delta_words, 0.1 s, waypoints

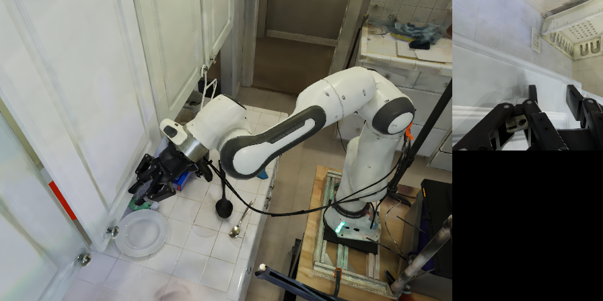R -226 694 477, -73 54 -42, 53 6 -84, 32. Camera 1214, 0 74 67, 100 0 0

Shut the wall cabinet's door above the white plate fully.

R left 13 up 2 away 3 cw 2 tipleft 1 close 1
